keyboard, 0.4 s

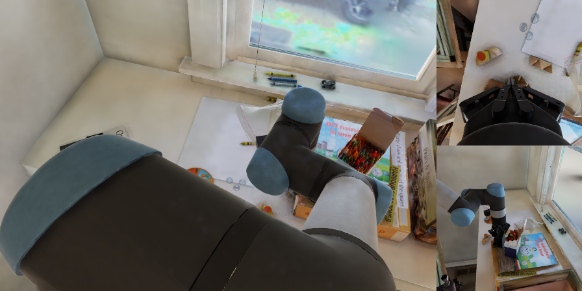R 171 730 420, 7 100 0, -11 0 99, 1. Camera 770, 0 80 60, 100 0 0

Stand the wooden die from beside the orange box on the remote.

> a8 f1 s4 x1
